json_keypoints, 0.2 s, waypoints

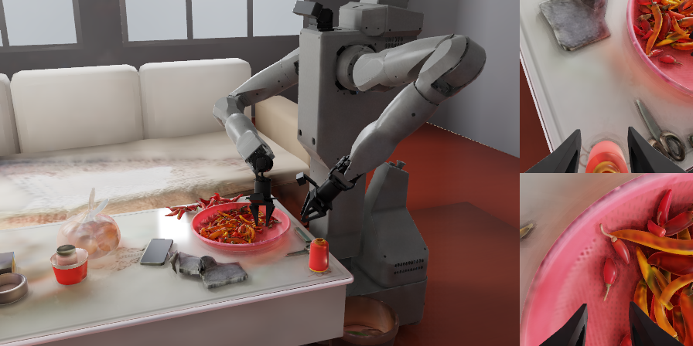R 374 161 78, 14 34 -93, 84 -54 -7, 33. L 309 368 183, 57 -28 -77, -42 -91 1, 37. Camera 969 1758 886, -32 -88 -34, -94 34 0
{"right": {"points": [356.5, 120.0, 189.0, 351.6, 175.4, 79.3, 395.9, 146.7, 75.7]}, "left": {"points": [240.7, 400.7, 275.8, 297.1, 341.7, 183.3, 321.5, 393.7, 182.8]}}

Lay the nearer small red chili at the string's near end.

{"right": {"points": [358.8, 120.5, 191.6, 353.3, 176.7, 82.4, 398.2, 147.7, 78.3]}, "left": {"points": [240.4, 400.9, 275.7, 296.7, 341.5, 183.2, 321.4, 394.2, 182.7]}}
